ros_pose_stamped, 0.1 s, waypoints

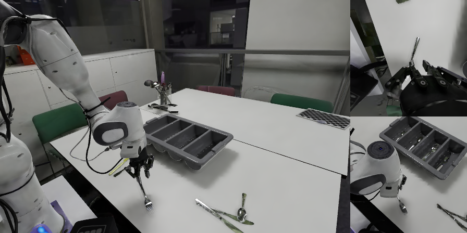R 367 -112 77, 2 -2 -100, 99 -12 3, 34. Camera 35 -645 639, 66 63 -42, 67 -74 -6
pose: {position: {x: 0.3670, y: -0.1116, z: 0.0773}, orientation: {x: 0.748, y: 0.663, z: 0.002, w: 0.017}}
gripper: {position: 0.0345}

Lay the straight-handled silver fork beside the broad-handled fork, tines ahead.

pose: {position: {x: 0.3519, y: -0.1208, z: 0.0847}, orientation: {x: 0.803, y: 0.596, z: 0.000, w: 0.003}}
gripper: {position: 0.0340}
